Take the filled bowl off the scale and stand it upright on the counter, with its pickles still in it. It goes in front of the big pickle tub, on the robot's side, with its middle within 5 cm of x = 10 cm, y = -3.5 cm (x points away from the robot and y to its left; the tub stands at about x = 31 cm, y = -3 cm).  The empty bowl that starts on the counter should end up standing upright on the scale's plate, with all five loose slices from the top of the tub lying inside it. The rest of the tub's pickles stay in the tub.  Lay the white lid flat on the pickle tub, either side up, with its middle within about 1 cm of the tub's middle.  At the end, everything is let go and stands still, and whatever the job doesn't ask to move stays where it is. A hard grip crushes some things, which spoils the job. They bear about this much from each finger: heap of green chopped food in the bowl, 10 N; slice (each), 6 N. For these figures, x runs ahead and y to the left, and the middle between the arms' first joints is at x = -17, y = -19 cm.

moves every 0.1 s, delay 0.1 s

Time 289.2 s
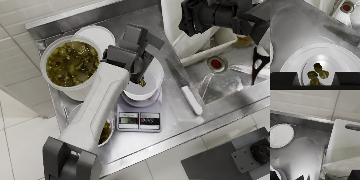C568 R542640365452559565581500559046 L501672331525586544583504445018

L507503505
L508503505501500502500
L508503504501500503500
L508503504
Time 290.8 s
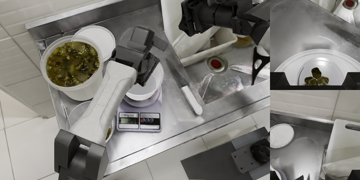C568 R542640365452559565581500559046 L504677333521588542583507445036

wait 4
L497476497505501496500
L495452494509501493500
L493430491514502490500
L492409490518502488500
L492424493515502489500
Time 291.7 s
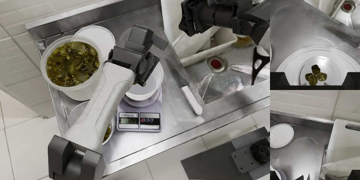C568 R542640365452559565581500559046 L503669331524585547583507445036

L474441496514506488500
L457460499512510487500
L447475499508512488500
L450477499509514489500
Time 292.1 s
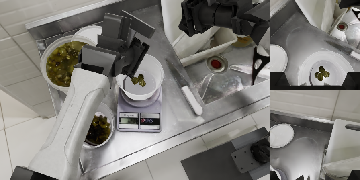C568 R542640365452559565581500559046 L495652334535573558583504445036

L462476498510516489500
L479478494509515491500
L481479494510515491500
L478480494511515491500
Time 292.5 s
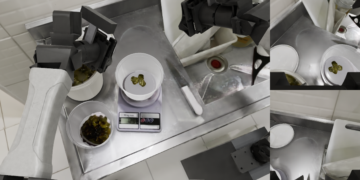C568 R542640365452559565581500559046 L480650337546567559579499439036

L474481494511514492500
L475482495510512493500
L485483494509510494500
L493489494507511496500
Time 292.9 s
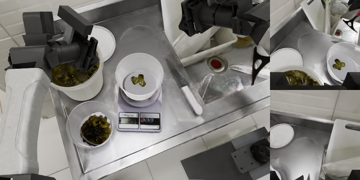C568 R542640365452559565581500559046 L470648338556559558574497433036

L496495494504510498500
L495498495503509499500
L493499500504508500500
L492501502504507500500
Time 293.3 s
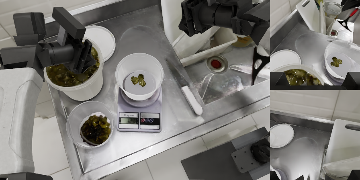C568 R542640365452559565581500559046 L469648337561557555569496427036

L492503501503507500500
L492503501502506500500
L493500502503506500500
L494498502503504500500
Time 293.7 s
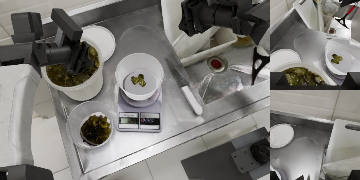C568 R542640365452559565581500559046 L467650337563558551565496424036

L496496501504503500500
L497495500503502499500
L498495500503502499500
L498495500503502499500
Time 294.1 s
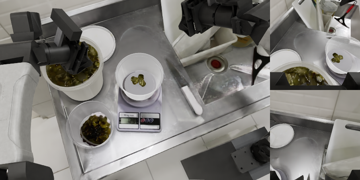C568 R542640365452559565581500559046 L466650338564558551564497423036

L497496500503502499500
L497496500
L498497500
L500497500
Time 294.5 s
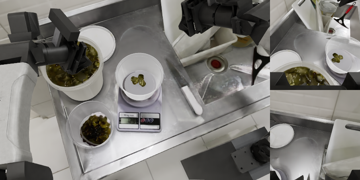C568 R542640365452559565581500559046 L466650338565557551563497422036

L501498500
hold
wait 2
L506504499499504495500
L510509498497507490500
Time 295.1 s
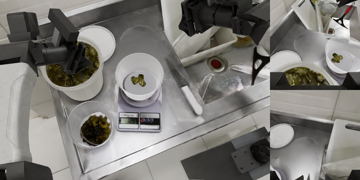C568 R542640365452559565581500559046 L466650338566556551562498422036

L510511498497507490500
L508516499496506492500
L506517499496504494500
L506517499497503495500
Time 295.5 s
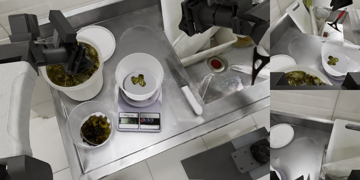C568 R542640365452559565581500559046 L469651338573550546557492418036

L504516498497502496500
L503519497496501497500
L502522496495501498500
L501523497495500499500
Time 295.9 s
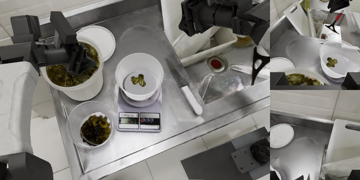C568 R542640365452559565581500559046 L470652338576548545555492417036

L501523497495500499500
L501521497495500499500
L501519496495500499500
L501517497495500499500
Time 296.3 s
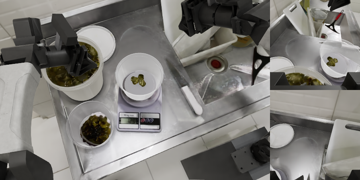C568 R542640365452559565581500559046 L470654338576547545555492417036

L501516496495500499500
L500516497495500499500
L501516497495500499500
L500515497496500499500
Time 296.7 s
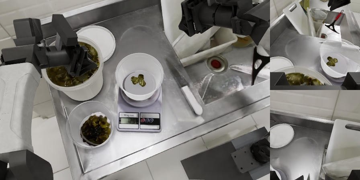C568 R542640365452559565581500559046 L471655338576547544554491417036

L500511497497500500500
L500505499
hold
hold
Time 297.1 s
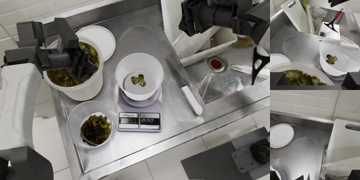C568 R542640365452559565581500559046 L471658337576548543554488417036

L499501506
L498502513
L497501519
L495503521
L495503515
L495503509
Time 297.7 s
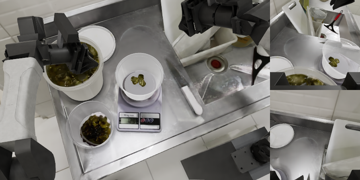C568 R542640365452559565581500559046 L471658342578547542553487416036

L495503505499498503500
L495502505500498503500
L495493504500498503500
L496486502500498503500
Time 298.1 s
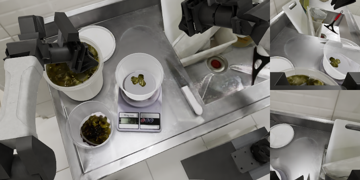C568 R542640365452559565581500559046 L471659342578547542553486416036

L493480498503498504500
L491475494505498505500
L487471489508498507500
L482466484511498510500
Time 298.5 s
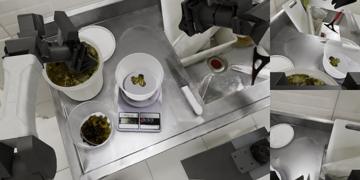C568 R542640365452559565581500559046 L470658342577549541553486417036

L484467485510498509500
L490469490509499506500
L496474493507499504500
L499480493505499502500
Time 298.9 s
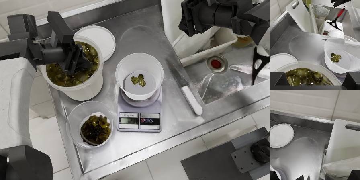C568 R542640365452559565581500559046 L466654340574551545555493417036

L499480493504499502500
L499476495505499502500
L499475496506500502500
L500481497505500501500
